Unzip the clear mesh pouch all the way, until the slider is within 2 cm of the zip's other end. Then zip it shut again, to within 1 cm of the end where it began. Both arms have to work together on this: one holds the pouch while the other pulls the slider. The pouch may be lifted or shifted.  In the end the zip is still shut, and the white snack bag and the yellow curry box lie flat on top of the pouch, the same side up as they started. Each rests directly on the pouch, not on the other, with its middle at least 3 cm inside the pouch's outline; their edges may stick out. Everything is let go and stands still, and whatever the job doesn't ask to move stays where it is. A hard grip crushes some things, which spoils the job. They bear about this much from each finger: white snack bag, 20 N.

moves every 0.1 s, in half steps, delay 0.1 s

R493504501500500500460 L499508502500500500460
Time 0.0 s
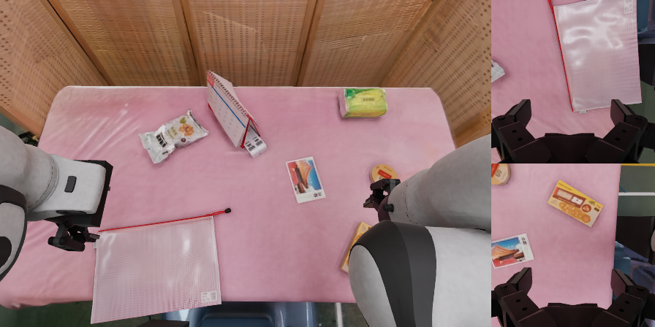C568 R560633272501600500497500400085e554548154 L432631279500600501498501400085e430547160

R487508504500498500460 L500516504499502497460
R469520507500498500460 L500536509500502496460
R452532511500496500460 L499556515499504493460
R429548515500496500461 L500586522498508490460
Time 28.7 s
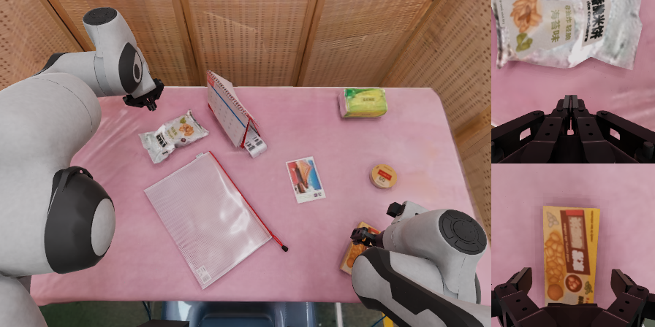C568 R584691268500600500587499451085e565540199 L425688375500600500417500444001e434580265

R493496501 L504500493
R494498499 L503500495
R494498499 L501500494
R494498499 L501500494
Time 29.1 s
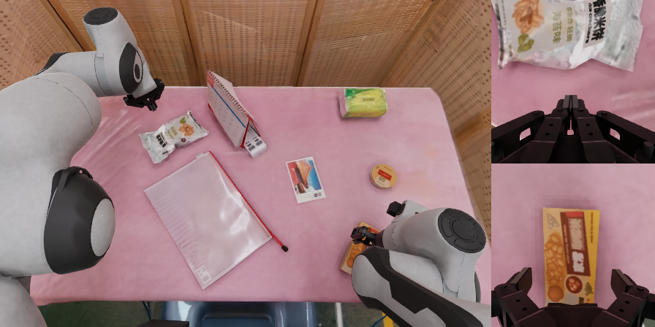C568 R584691268501600500587499450085e565540199 L426688375500600499418500443001e434580264

R496498498
R496498498
R496498498
R496498498
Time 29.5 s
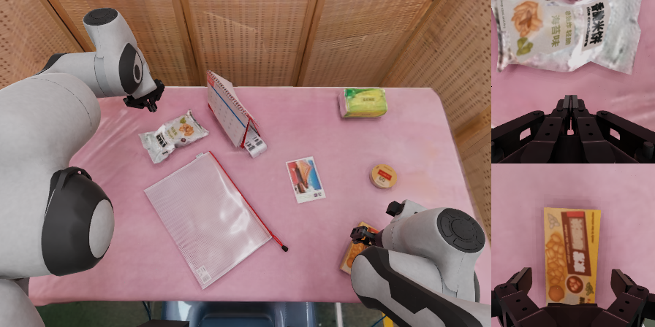C568 R584691268501600500587499451085e565540199 L426688374501600499418500443001e434579264

R496498498 L498502504
R496498498 L498502504
R496498498 L497502505
R496498498 L497502505
R496498498 L497502505
R496506498 L497500505502500501540
R499516497 L497500505502500501540
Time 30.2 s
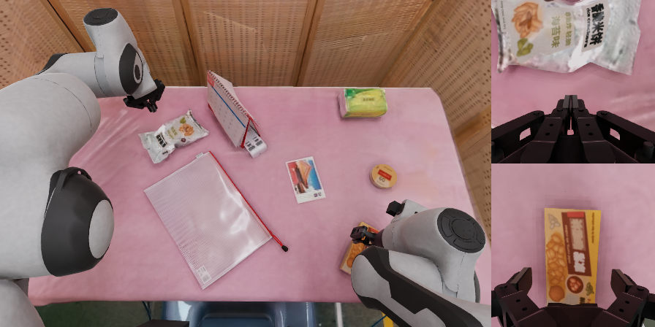C568 R584691268501600500587499451085e565540199 L426687373500600499418500443002e434579264

R501534498 L498500504502500501540
R502548501 L499502502502500501540
R508548502 L501502503502500501540
R513554500 L500502500500500500540
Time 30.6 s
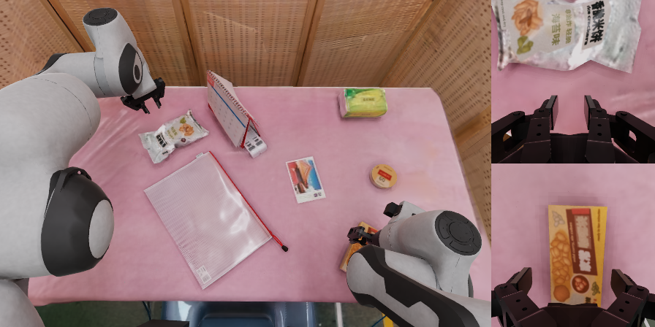C568 R582693268499600501586502449085e565541202 L426687374500600500418500443034e434579264

R518552500 L500502500500500500540
R520548501 L500502500500500500538
R521540504498496495500 L500502500500500500530
R519536507498496495500 L500502500500500500521
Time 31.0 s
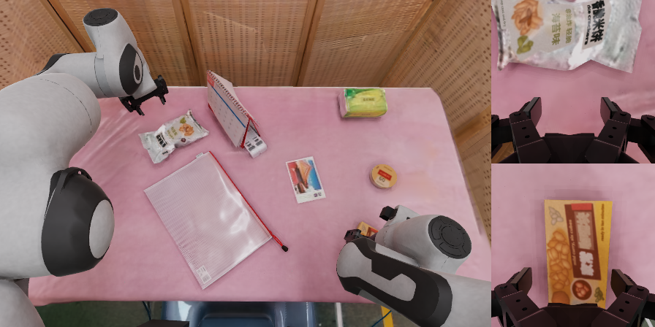C568 R582699267498600501586502449085e562542210 L426687374500600500418500443068e434579264

R520534510500496496500 L500500500500500500512
R520534510
R523534508
R524532506497496496500
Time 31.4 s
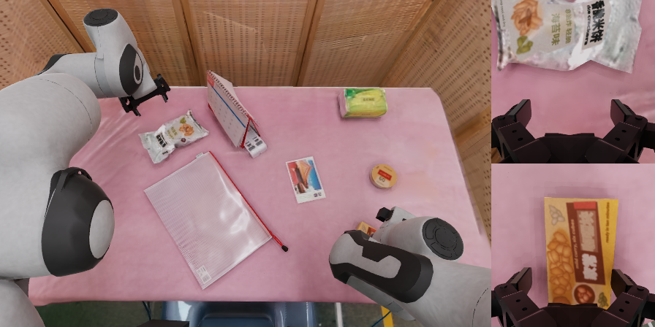C568 R581702267498600501586502449085e560543215 L426688374500600500418500443085e434579264

R524528506497496496500
R521524507
R521520507
R521518507
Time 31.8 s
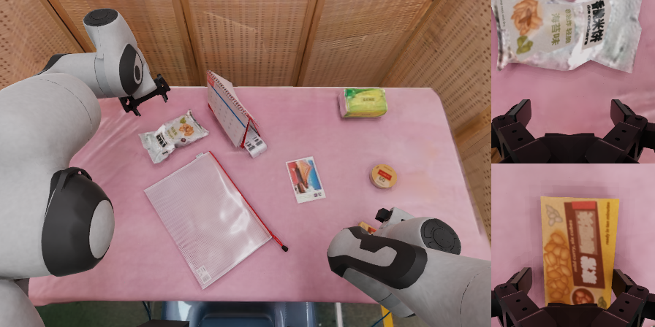C568 R582703267498600501586502449085e560544218 L426688374500600500418500443085e434579264

R519516507
R519516507
R515514506
R512512504
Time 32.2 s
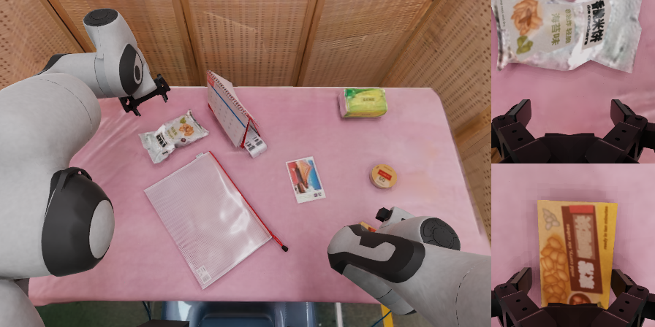C568 R583704268499600501587501450085e560545220 L426688374500600500418500443085e434579264

R506506501
hold
hold
R497496501
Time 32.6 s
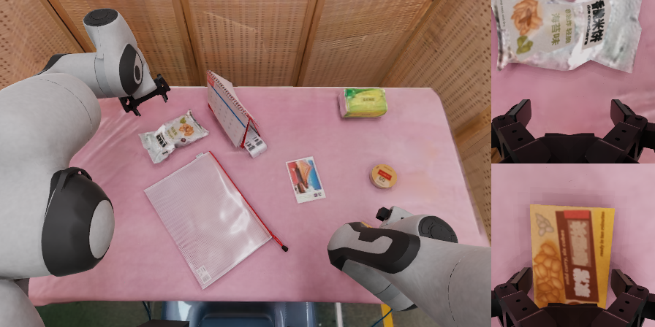C568 R584706268500600500587500451085e560546222 L426688374500600500418500443085e434579264

R497496501
R498496499
R498496499
R498496499
R498496499
R498496499
R498496499
R498496499500500500460
R498496499500500500460
R498496499500500500460
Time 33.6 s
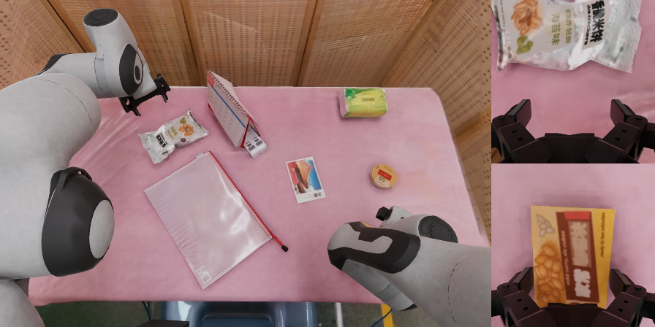C568 R584706269500600500587500451073e560546222 L426688374500600500418500443085e434579264

R497498496500500500460
R500500496498500499460
R499502493498500499460
R500494496498500499460
